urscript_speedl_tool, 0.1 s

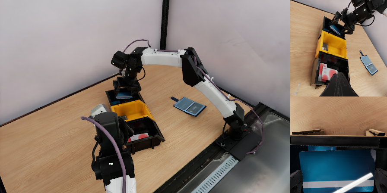R -107 719 883, -29 95 10, 91 24 34, 84. L -95 542 510, -4 38 93, 80 -54 26, 0. Camera 796, 0 64 77, 100 0 0

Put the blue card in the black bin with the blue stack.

speedl(in_tool([-0.007, 0.009, 0.021, -0.03, -0.04, 0.00]), a=5) # right
rq_move(35) # right
speedl(in_tool([-0.021, 0.000, 0.002, -0.01, -0.10, 0.02]), a=5) # left
rq_move(254) # left
